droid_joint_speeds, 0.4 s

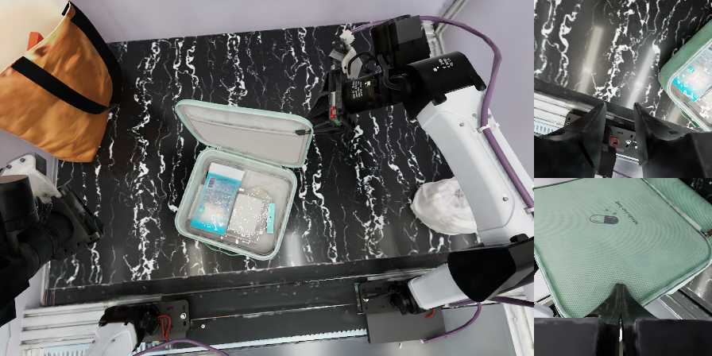R joints 12 107 102 -59 -50 34, 355 -81 261, 12 81 -57, -10 -56 -82, 0. L joints -3 63 77 -77 -11 -21, 208 319 250, 45 17 -87, 36 -93 0, 30. Camera 146 3 768, 22 -2 -97, -9 -100 0

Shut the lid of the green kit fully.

[0.47, -0.22, -0.14, 0.00, 0.59, 0.44, 1.00, 0.00, 0.00, 0.00, 0.00, 0.00, 0.00, 0.66]
